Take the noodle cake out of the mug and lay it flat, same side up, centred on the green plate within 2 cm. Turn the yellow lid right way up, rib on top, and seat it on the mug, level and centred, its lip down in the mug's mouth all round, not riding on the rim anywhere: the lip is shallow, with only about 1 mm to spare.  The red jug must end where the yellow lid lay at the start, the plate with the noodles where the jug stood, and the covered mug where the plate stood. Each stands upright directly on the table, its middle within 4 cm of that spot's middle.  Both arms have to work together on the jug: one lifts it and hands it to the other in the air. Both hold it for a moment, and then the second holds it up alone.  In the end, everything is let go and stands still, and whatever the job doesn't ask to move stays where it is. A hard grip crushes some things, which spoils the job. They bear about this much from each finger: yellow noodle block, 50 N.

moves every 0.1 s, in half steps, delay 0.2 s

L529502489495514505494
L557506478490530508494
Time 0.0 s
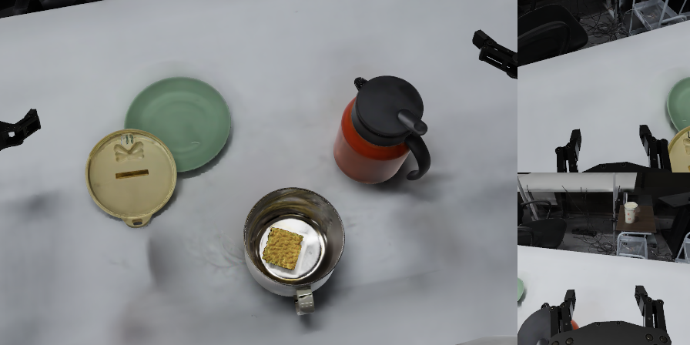C569 R577642355454525585588502547073e588669234 L408677344501559581600504497073e422655214

L568510472488536510500
L566510472488536512500
L568506474489536512500
L568504476489536512500
L568506474488536512500
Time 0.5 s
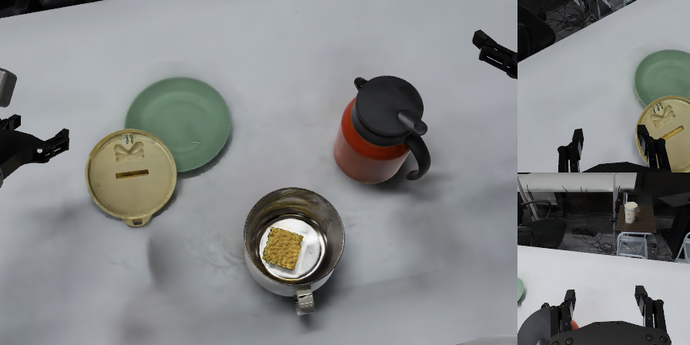C569 R577642355454525585588502547073e588669234 L424679337519567572594510466067e415648213

L568504476490536510500
L568504476490536510500
L566506474488536512500
L566504474489536512500
L568502476490536510500
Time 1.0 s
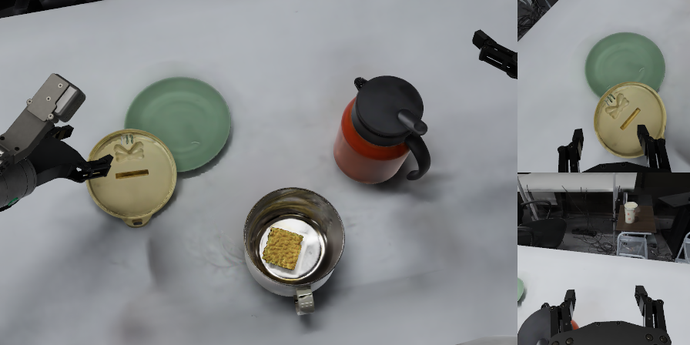C569 R577642355454525585588502547073e588669234 L442681331533577555577512437067e409640216

L568504474490536510500
L568504476490534510500
L570504475488536510500
L570502477490536510500
L565504478490536510500
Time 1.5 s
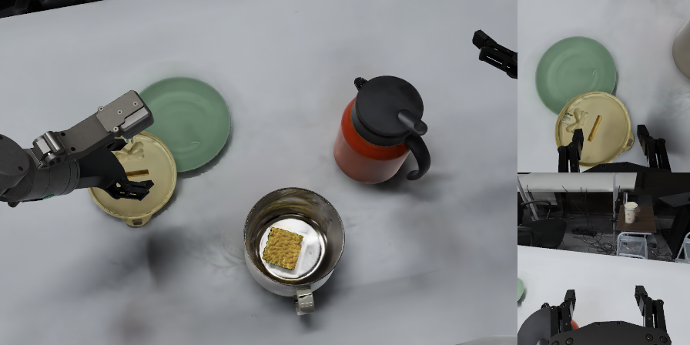C569 R577642355454525585588502547073e588669234 L460683323540585534551510415067e408634226

L568506476488536510500e505466558
L568504476490536510500e507460560
L564504476489536512500
L564506476489536512500
L566506476490536510500
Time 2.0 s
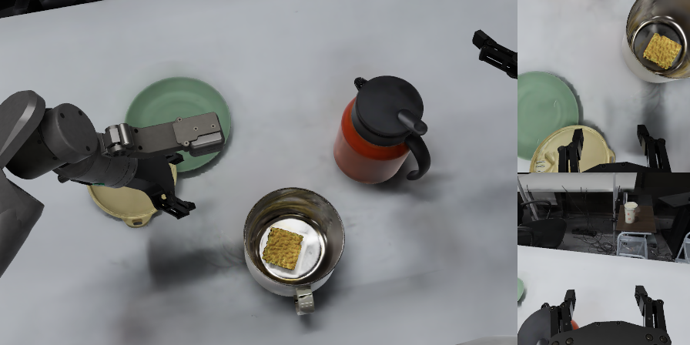C569 R577642355454525585588502547073e588669234 L477685317540591512520504402067e411628240

L566506476488534510500e532460567
L566506476488534510500e535452570
L532502492496520509500
L531502490495518507500
L536504484493522507500
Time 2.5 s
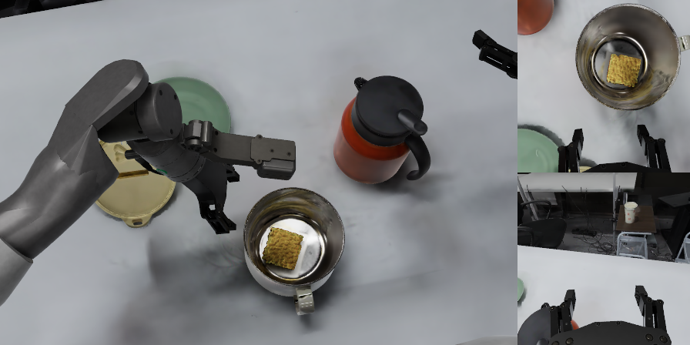C569 R577642355454525585588502547073e588669234 L493686311533594494492496400067e419621255

L540504485493522507500e532462543
L520502494497512504500e517460528
L512502500499510504500
L516502493497510506500
L520502492497510504500
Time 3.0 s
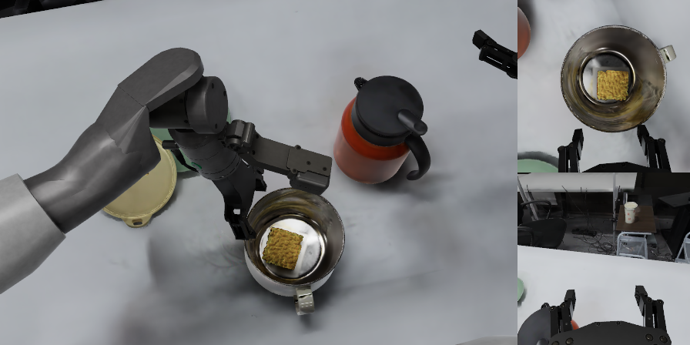C569 R577642355454525585588502547073e588669234 L500687308528595485478491403067e425615263

L515502495497510504500e519466520
L513502496497508504500e518458522
L506500501499508506500
L509502498497508504500
L511502494498506502500
